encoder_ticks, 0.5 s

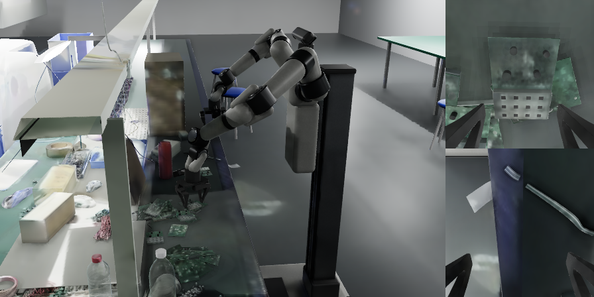R joints -56 95 -73 -119 -2 12 -56, 301 -371 142, -1 2 -100, 100 1 -1, 89. L joints -64 34 -85 -78 43 52 -26, 433 193 32, 0 0 -100, -86 -51 0, 69. Camera 492 1795 828, -10 -93 -34, -99 11 0
1414,3134,1215,692,2020,2185,1412,89,1319,2432,1079,1160,2533,2643,1748,69

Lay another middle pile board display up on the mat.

1414,3134,1215,692,2020,2185,1412,89,1332,2424,1080,1172,2522,2631,1751,47
